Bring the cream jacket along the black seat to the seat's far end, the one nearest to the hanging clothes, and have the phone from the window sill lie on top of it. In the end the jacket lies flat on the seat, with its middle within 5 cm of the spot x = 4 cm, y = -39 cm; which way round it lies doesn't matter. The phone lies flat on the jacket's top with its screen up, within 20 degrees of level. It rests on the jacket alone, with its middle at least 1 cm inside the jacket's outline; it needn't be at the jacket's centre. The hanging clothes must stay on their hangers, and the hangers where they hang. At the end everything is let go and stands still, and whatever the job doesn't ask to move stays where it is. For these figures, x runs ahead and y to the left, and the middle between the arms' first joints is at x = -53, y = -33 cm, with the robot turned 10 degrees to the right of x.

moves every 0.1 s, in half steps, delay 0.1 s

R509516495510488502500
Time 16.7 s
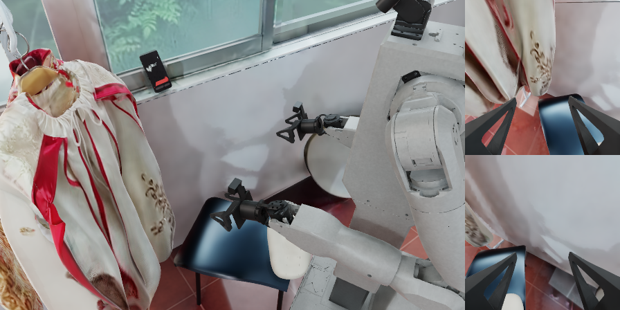C540 R550723552420538545548498588090e688708472 L488719445419535547550498587089e629709372

R514536489520476504500 L504504500
R526556485525470502500 L504504500
R531564483524470500500 L503504499
R527556484525470502500
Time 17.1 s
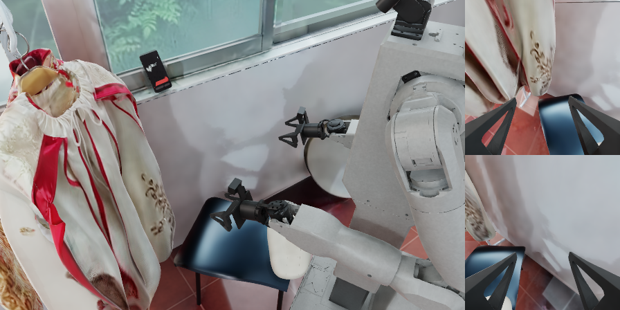C540 R553728551411528535532486593090e696705480 L488719445419535547550498587089e629709372

R526554485525472502500
R526554485525472502500
R526554481523470502500
R528556482523470502500
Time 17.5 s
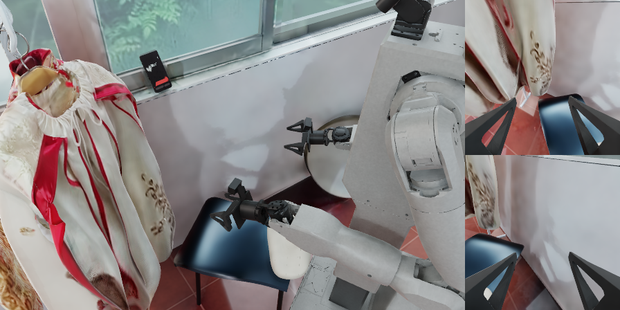C540 R556736549404518522515468594090e703701490 L488719445419535547550498587089e629709372

R527554484525470502500
R528556482523470502500
R527554484523470502500
R524550486525470502500
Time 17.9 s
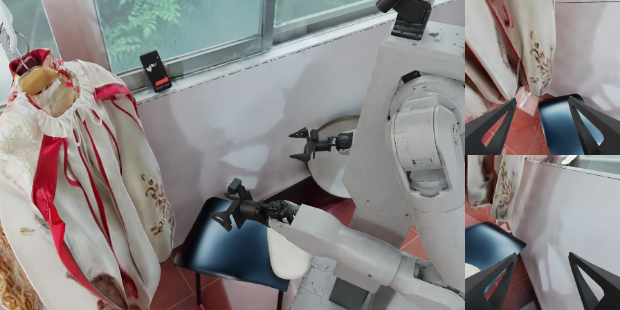C540 R562746546401514504497452588090e706699499 L488719445419535547550498587089e629709372

R521548487524470504500
R516542489525472507500
R513538495525472507500
R512538492525472507500
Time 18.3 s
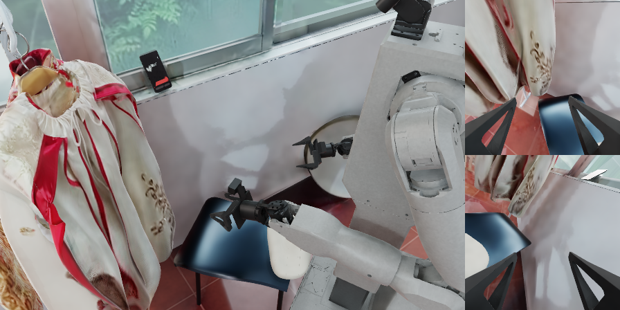C540 R567755542402512486482437575090e706698507 L488719445419535547550498587089e629709372

R514540493526470505500
R514540493524470504500e483496563
R514540493524470506500e484492571
R516540498526470505500
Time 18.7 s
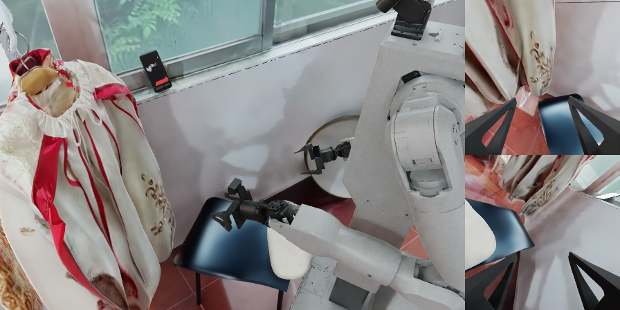C540 R571764538406512467470424557090e703698514 L488719445419535547550498587089e629709372

R515540506526472505500
R511538494525472507500e473496556
R512540488524472506500e475486576
R520544494527468503500
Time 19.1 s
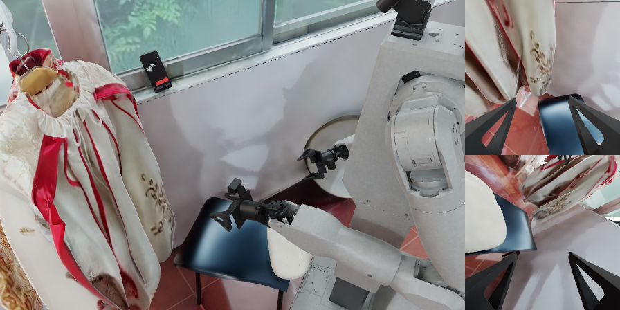C540 R575772533414514451465414537090e699697524 L488719445419535547550498587089e629709372

R516540518529470504500
R509536509526472505500e465486570
R512540492524470504500e465480574
R516542503529470504500
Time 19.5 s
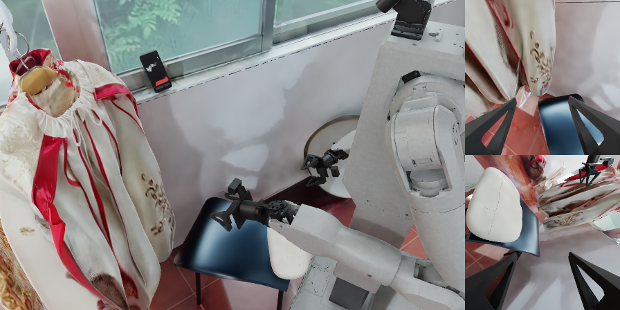C540 R580780531426521437463408513090e694694536 L488719445419535547550498587089e629709372

R512540518529474504500
R508536512526474505500e460484556
R511538500526472505500e459484558
R505524509518482504500
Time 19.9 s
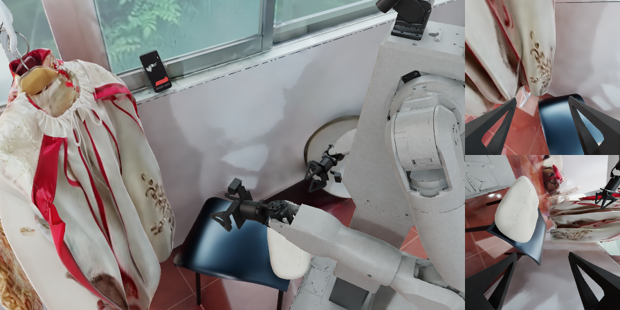C540 R585789529438532428466407488090e689692545 L488719445419535547550498587089e629709372

R495516522515486505500
R500520509516484503500
R504526500517482501500e474492530
R502514501508490501500e479488528
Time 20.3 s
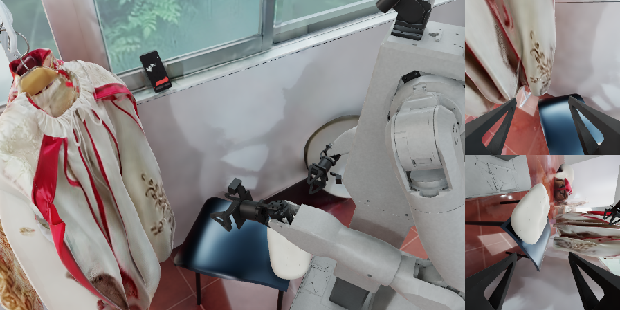C540 R586793530445538426471408475090e685691550 L488719445419535547550498587089e629709372

R497508512508492501500
R491508520512494503500
R498512510510490502500
R502514501508490501500
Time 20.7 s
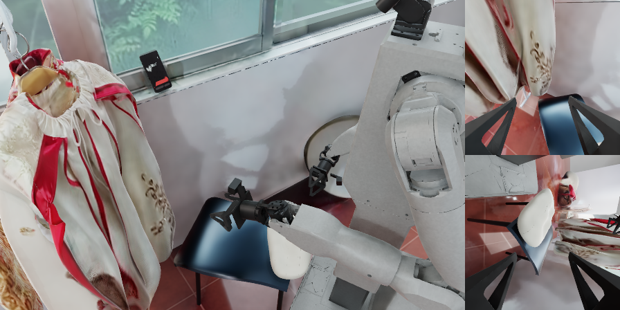C540 R587795531448541425474409468090e682690553 L488719445419535547550498587089e629709372

R502516501508490501500e482494516
R499514502508492501500e481494518
R492506512506496501500
R488500517
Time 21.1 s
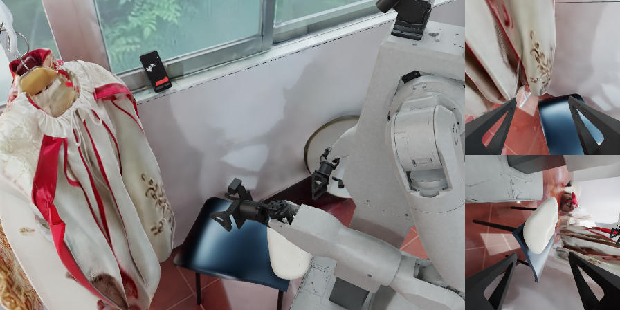C540 R589798528453544423477410463090e681689554 L488719445419535547550498587089e629709372

R492500512
R497502507
R497502507
R497502507
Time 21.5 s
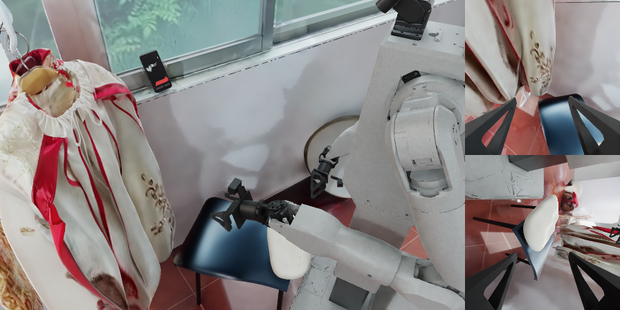C540 R588798530452544424477410463090e680689555 L488719445419535547550498587089e629709372

R497500503
hold
hold
hold
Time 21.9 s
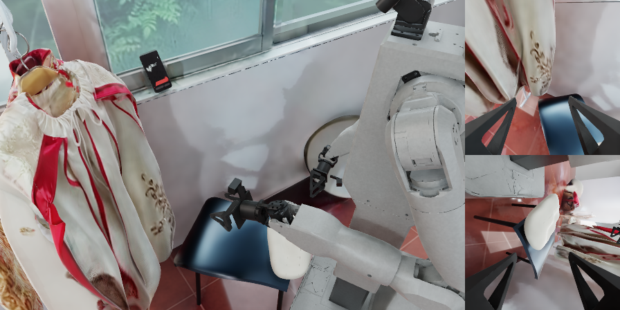C540 R588798530452545424477410462090e679690554 L488719445419535547550498587089e629709372

R491522485
R482542472497500501500
R469552456497500503500
R462552442494500504500
R466540452494500504500
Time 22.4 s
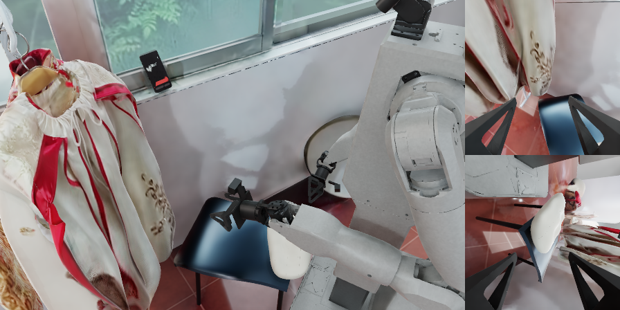C540 R585807525452544424477410463090e674695550 L488719445419535547550498587089e629709372

R466528459
R469520462e468516488
R475518467e473512492
R482506487
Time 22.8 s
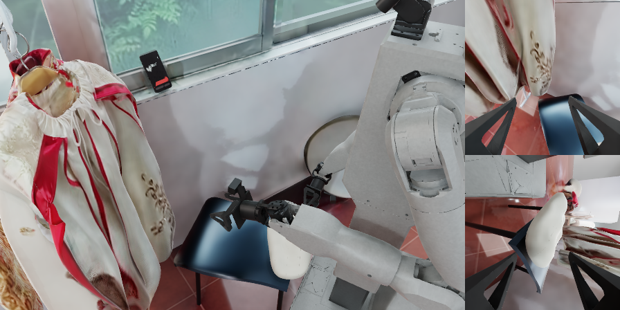C540 R581813516453542423477409465090e668701545 L488719445419535547550498587089e629709372

R481500489
R484502482
R485502480
R486502478
